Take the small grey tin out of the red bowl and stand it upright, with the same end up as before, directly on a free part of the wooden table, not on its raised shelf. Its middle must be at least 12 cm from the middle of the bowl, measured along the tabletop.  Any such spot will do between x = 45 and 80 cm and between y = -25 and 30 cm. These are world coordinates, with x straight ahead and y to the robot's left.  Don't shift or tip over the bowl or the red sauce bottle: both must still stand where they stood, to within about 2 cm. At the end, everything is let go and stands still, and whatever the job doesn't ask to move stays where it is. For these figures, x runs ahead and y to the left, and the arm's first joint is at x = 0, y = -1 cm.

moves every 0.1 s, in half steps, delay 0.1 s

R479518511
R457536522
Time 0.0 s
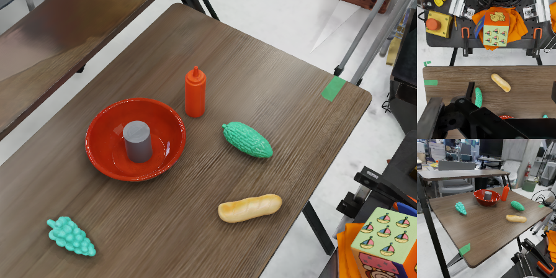C557 R547582319508600497442503418088e637503250

R426562538501500502500
R402580549
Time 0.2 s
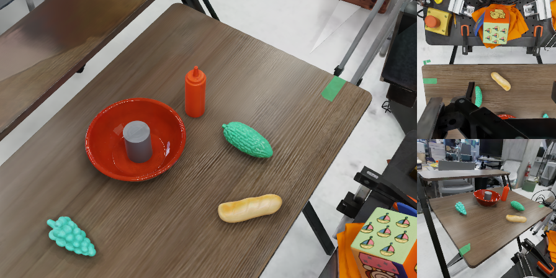C557 R545584320508600498442503418088e635502251

R389590553499502502500
R382592556
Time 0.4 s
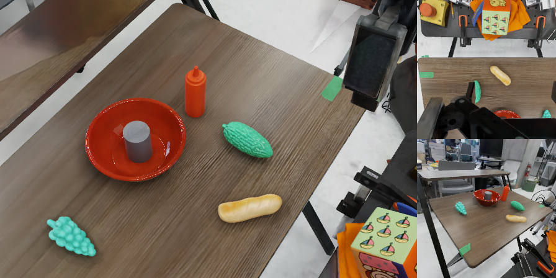C557 R539590324507600498443503418088e630500255

R377588559499502502500
R375586560
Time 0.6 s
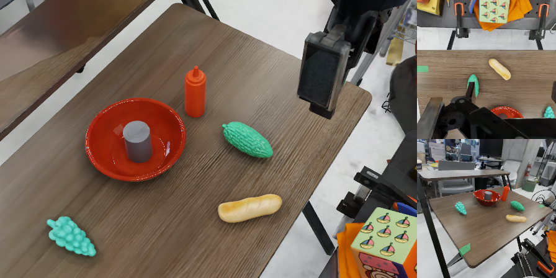C557 R531597328506600499443502418088e622499261

R374584562499502504500
R374584562
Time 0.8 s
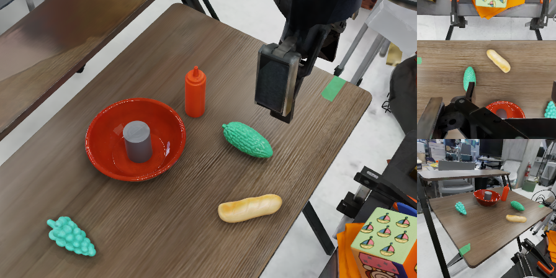C557 R523604331506600499443502418088e613498268

R374586564
R374586564501504502500
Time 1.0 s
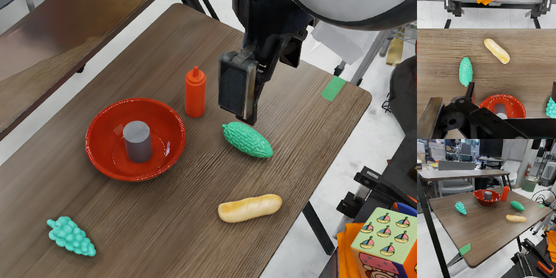C557 R515611336505600498443501418088e604499274

R372588563
R373588566501502502500
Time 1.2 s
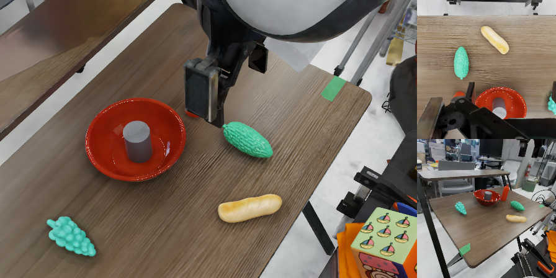C557 R507617339504600498443501418088e596501281

R375588568
R374588570503502503500
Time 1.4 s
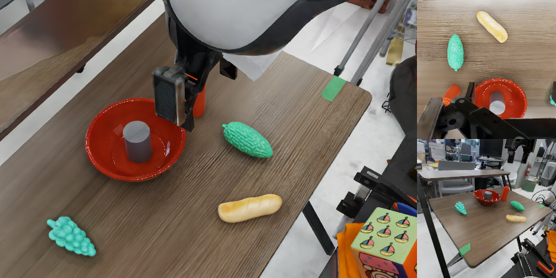C557 R497626344503600498443500418088e586506288

R376594569
R379598567503502503500
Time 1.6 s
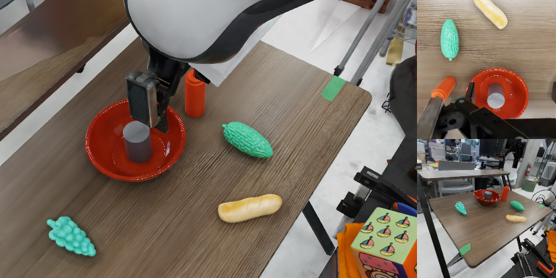C557 R489633348502600498443500418088e578511293

R395608559
R410618553505502503500
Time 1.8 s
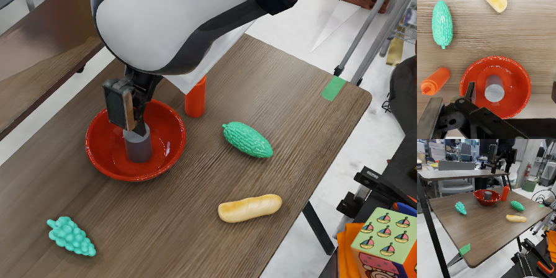C557 R484638351502600498443499418088e573516297

R435604541505502503500
R455588530
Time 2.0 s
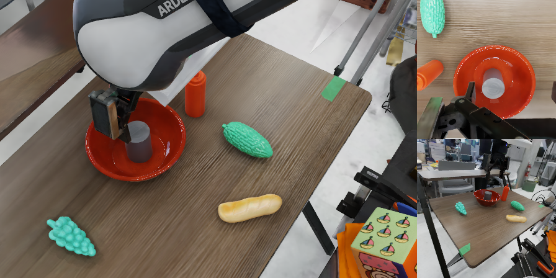C557 R479647354501600498443499418088e567522301

R470548521
R479516517
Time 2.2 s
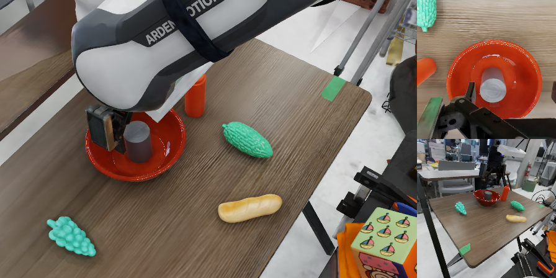C557 R476655355501600498443499418088e563527303

R483496516
R486488513
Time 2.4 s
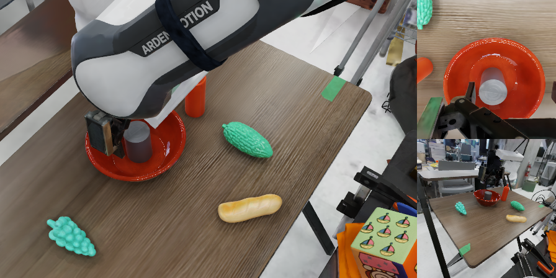C557 R476657355501600498443499418088e562529304

R489490512
R493492511
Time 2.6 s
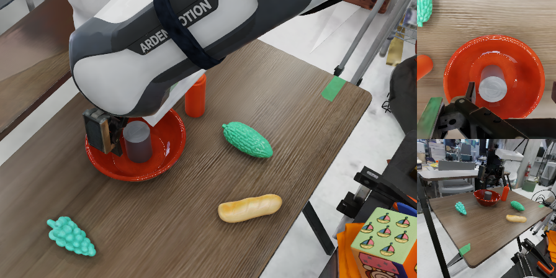C557 R475657356500600498443499418088e562529304

R496496507
R498498506
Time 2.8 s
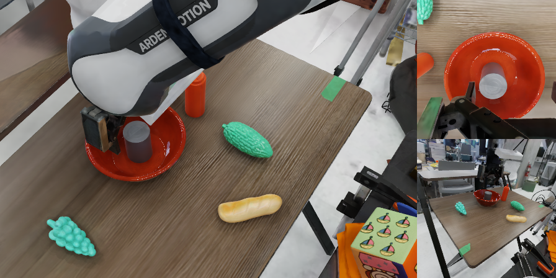C557 R474656356500600499443499418088e562529304

R499500504
hold
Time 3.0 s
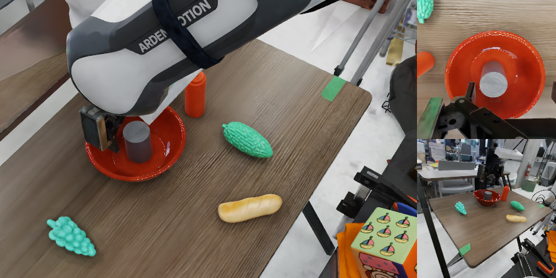C557 R474656356500600500442500418088e562529304

hold
hold
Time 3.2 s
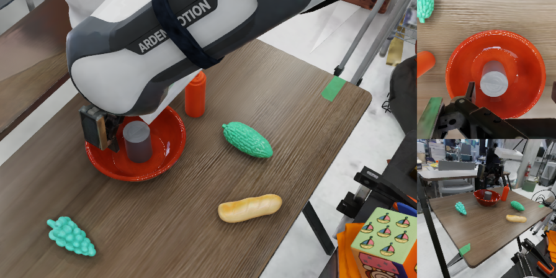C557 R474656357500600500442500418088e562529304

R497516526
R493528550
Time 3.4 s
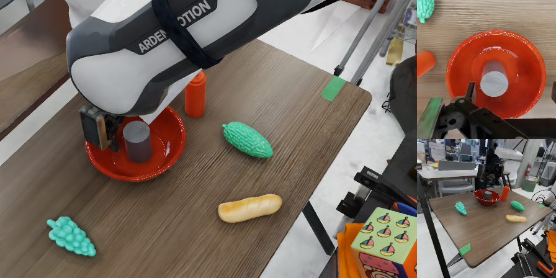C557 R474656357500600500442500418088e561529304

R492556547
R493580533
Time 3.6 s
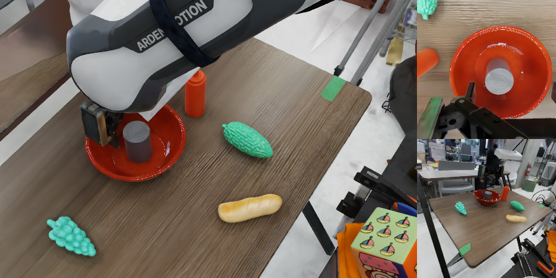C557 R474657360500600501441501419088e561531305

R493588517
R493586511
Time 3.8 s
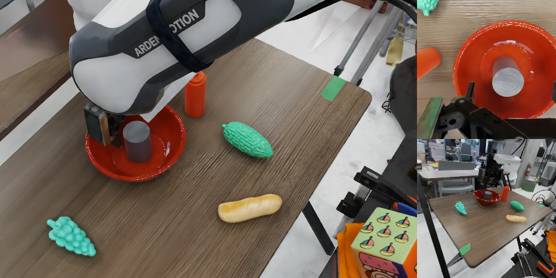C557 R474665362501600501441501419088e558536307

R494566509
R494548509
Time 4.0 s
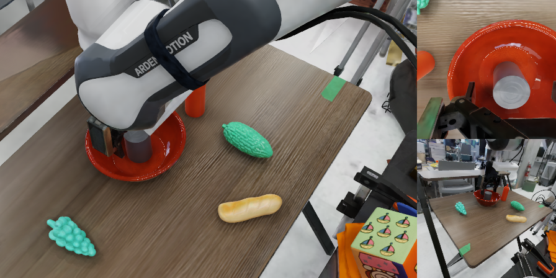C557 R474670362502600501441501419088e557539308

R494524509
R494508507
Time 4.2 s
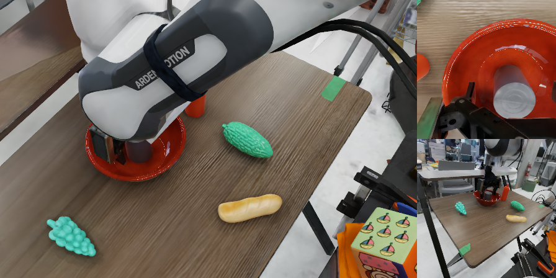C557 R474674362502600500441501419088e555542309

R496500507
R498496506
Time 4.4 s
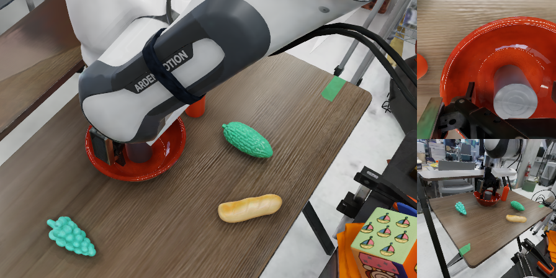C557 R473675362501600501441501419088e555542309

R499498504
hold
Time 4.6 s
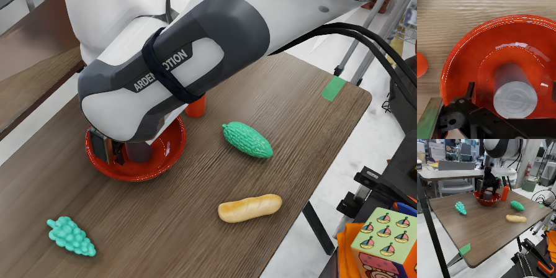C557 R473674363501600501441501419088e555542309

R501500502498498501460
R501500502498498501460
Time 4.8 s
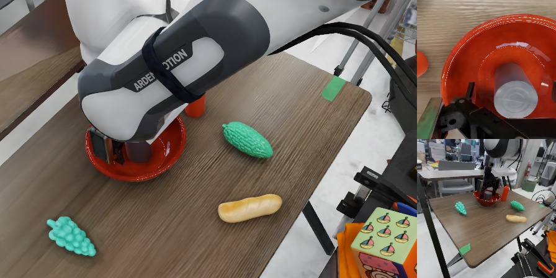C557 R473674363501600501442501419086e555542309

R500500500498500501460
R497500497498500501460
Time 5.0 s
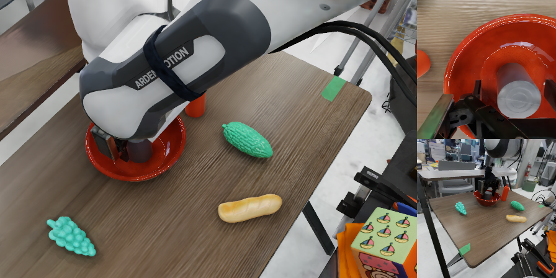C557 R473674364501600501442501419070e555542310

R495500495498500501460
R495500495498500499460
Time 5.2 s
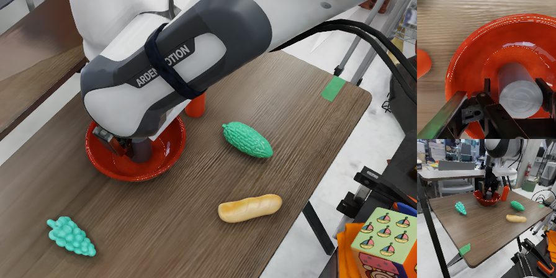C557 R473674364501600500442501418050e555542310

R497500495498500499460
R501502496498500499460
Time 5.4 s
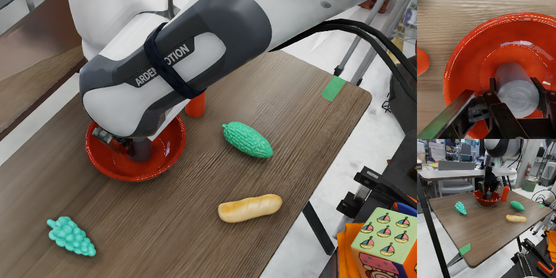C557 R473674363501600500442500418043e556542310

R501500498498502499460
R502464499500502500460
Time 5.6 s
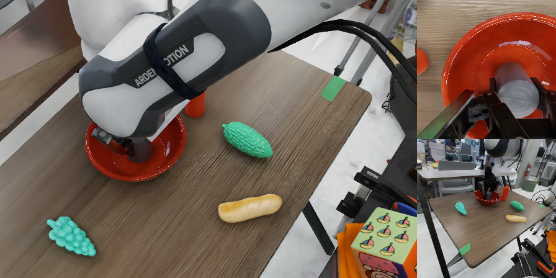C557 R473674363500600500442500418043e555543310

R502426499
R503390497
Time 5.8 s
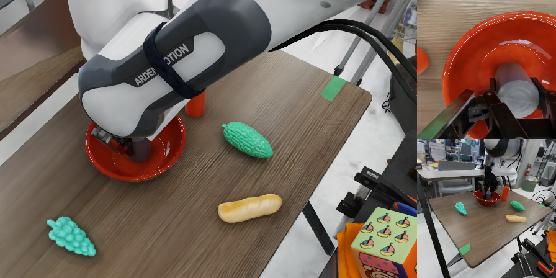C557 R472673364500600500442500418043e556542310

R508364492
R515390490
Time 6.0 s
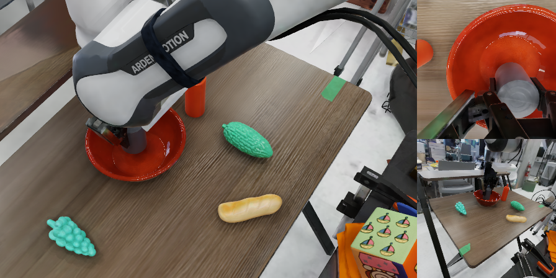C557 R471667365499600501442500418043e557539309

R521428485
R523468483495500495490
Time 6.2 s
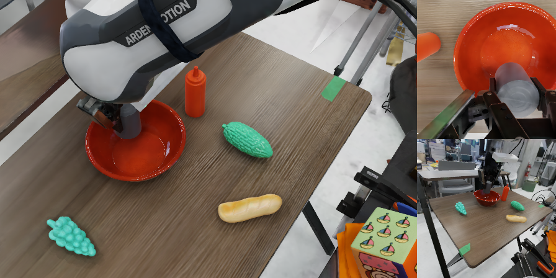C557 R470658365499600502442500418043e559536308

R525492482495500495490
R523498483495500495490
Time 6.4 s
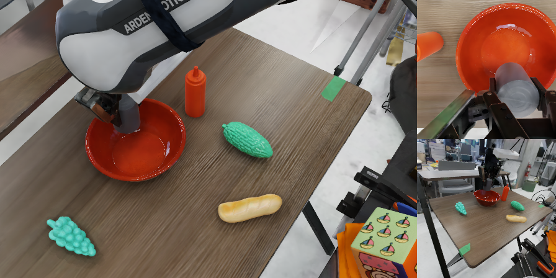C557 R470656365499600501442501418043e559534307

R521496485
R516492488
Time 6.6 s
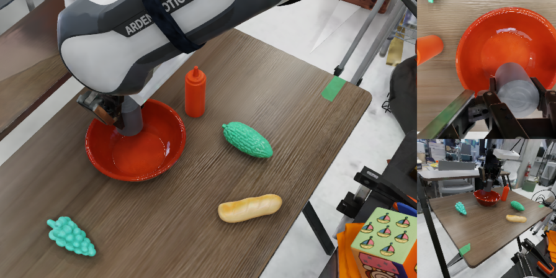C557 R471657364500600501442500418043e559534307

R513488491
R508488494
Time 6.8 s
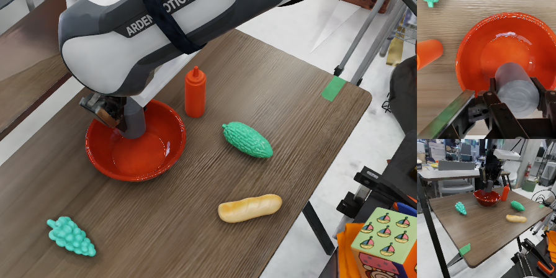C557 R472657364501600500442500418043e560534307

R505490497
R502496499
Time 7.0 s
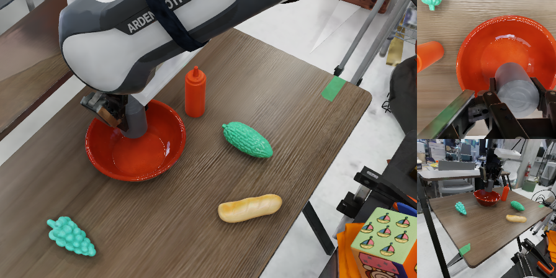C557 R473656363501600499442500418043e560533307

hold
hold
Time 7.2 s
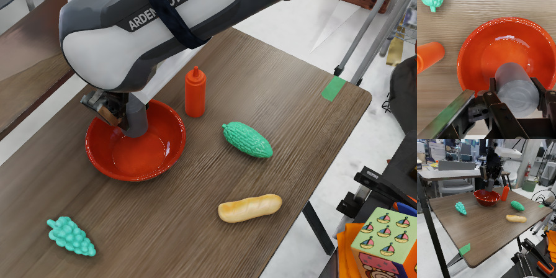C557 R473655363501600499442500418043e561532306

R498504501
R497502503
